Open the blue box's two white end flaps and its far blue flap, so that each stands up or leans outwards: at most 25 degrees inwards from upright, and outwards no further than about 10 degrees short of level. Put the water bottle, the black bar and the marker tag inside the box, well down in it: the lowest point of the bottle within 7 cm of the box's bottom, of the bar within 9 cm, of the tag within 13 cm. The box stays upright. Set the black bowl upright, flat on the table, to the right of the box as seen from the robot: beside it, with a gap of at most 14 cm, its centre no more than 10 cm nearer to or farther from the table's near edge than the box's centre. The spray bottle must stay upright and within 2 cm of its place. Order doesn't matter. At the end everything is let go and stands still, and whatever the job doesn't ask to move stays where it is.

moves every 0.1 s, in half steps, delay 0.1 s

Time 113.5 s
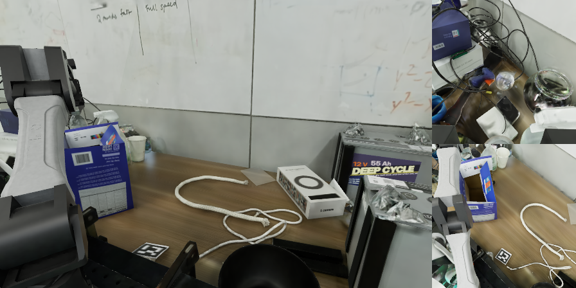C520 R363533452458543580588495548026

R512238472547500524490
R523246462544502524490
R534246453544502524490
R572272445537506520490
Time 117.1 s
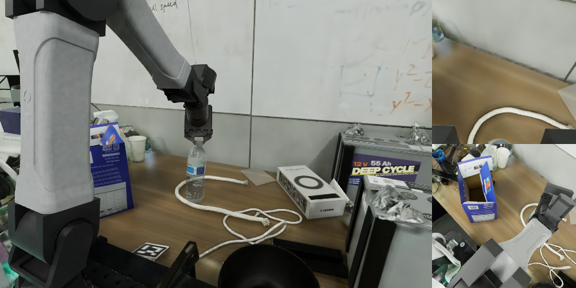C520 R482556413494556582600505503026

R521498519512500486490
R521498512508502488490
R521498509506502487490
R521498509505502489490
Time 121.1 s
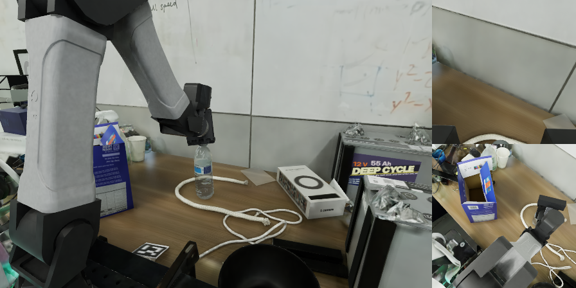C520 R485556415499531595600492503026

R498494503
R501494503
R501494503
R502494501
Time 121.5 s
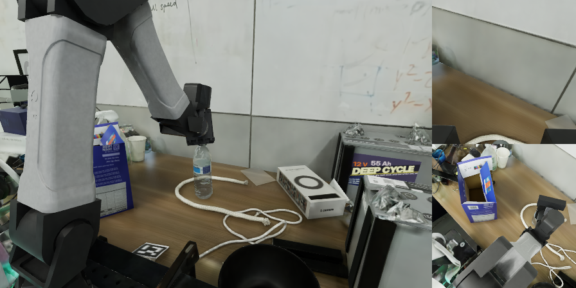C520 R485556415499530595600493504026

R502496501
R502496501
hold
hold
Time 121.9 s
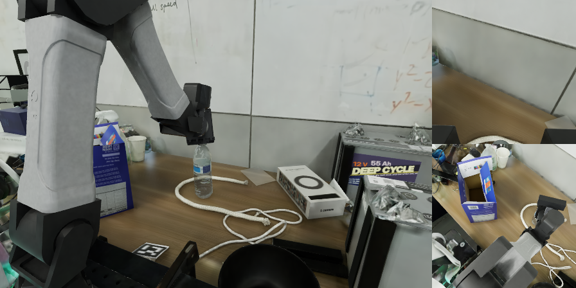C520 R485555415499530595600492504026

hold
R503498499500500500521
R503498499500500500521
R502498501500500500520
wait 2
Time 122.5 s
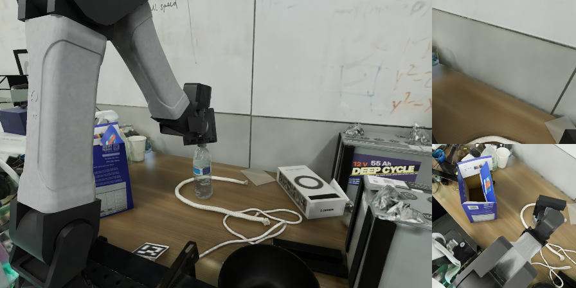C520 R485555415499530596600492504046

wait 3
R499476483
R500454467
R504432440496506499500
R513420418493514500500
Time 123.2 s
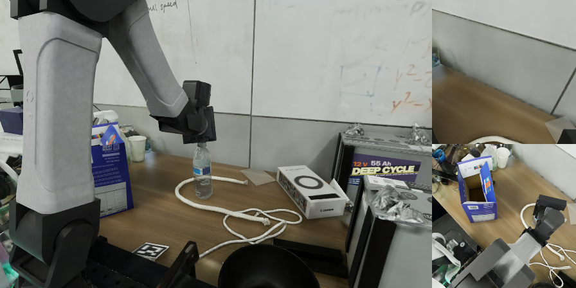C520 R485550413499529596600492503045

R523452414484528502500
R530496419474538507500
R535544425466548511500
R541570427461554515500
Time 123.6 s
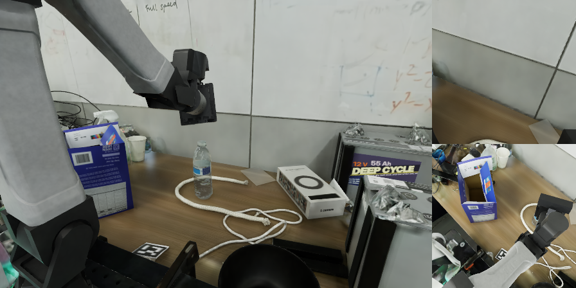C520 R487538405509527596599490494045

R544568426462558513500
R545556429465558513500
R543542430471558512500
R540536433473558511500
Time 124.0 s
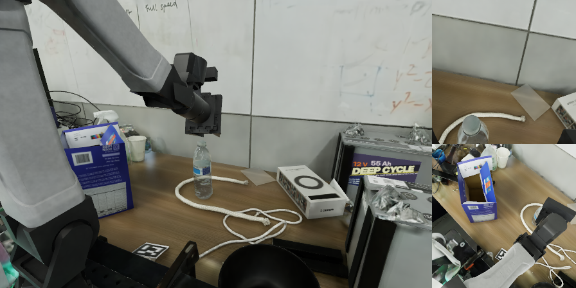C520 R495547396532544584594494467045

R539532434475556512500
R536526438475556512500
R539518442478556512500
R542514444480556513500
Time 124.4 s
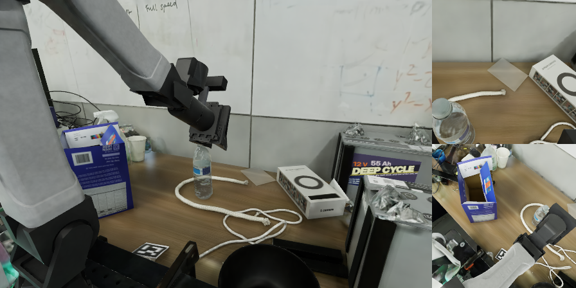C520 R500552388547556568584495446045

R542518444481556514500
R542530439479556517500
R541540434478558519500
R545540429477558521500
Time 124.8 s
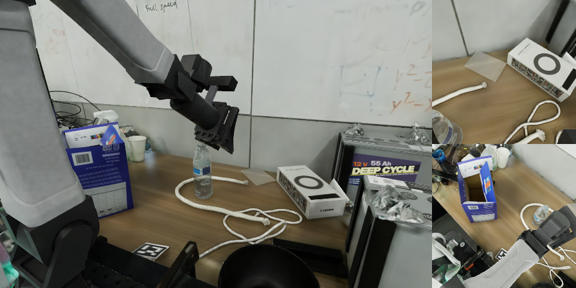C520 R505554383557563553569498428045

R543536428477558521500
R541532431480558520500
R538532432481556521500
R536534430483556522500
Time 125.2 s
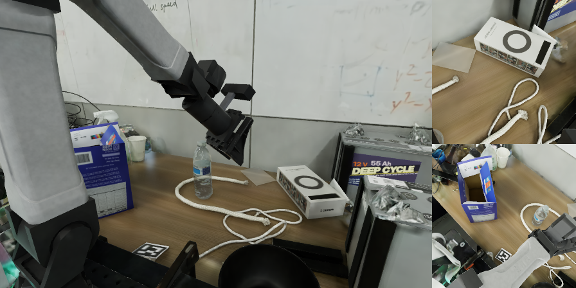C520 R511558376561572533549499413045

R535534429485556523500
R532530430486556522500
R530528433487554523500
R529528435489554524500
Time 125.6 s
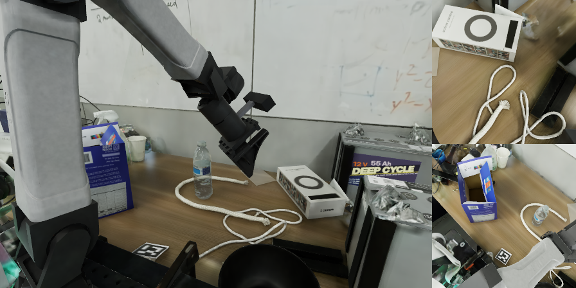C520 R517562369559580515525500403045

R529528435489554524500
R527528434491552525500
R524528434493552524500
R522528438495550526500
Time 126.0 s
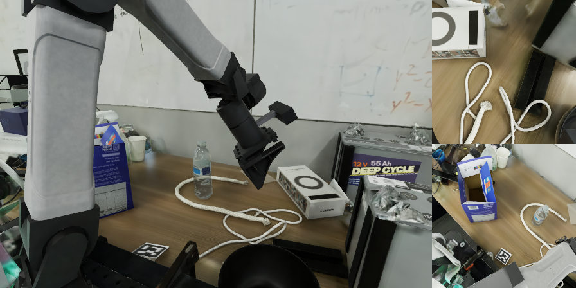C520 R522566363552585501502500400045

R517526444498546525500
R514524454499542523500
R501516469500528519500
R492510483498516513500
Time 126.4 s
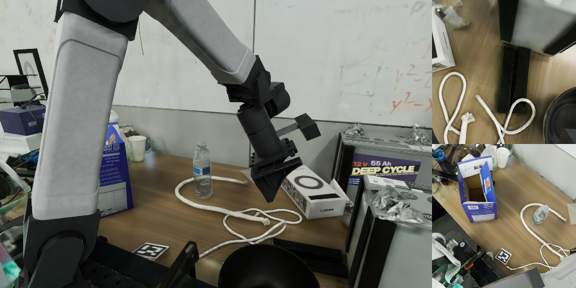C520 R528569355544589490478499402045

R487504491498508511500
R489502495497504508500
R492502494498502506500
R493502496498500506500
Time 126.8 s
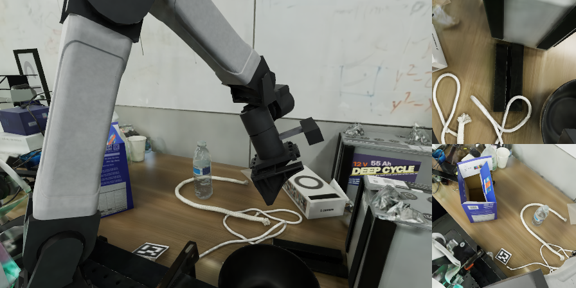C520 R527570354541591488474499404045

R495502497
R498502496
R498502496
R499502497
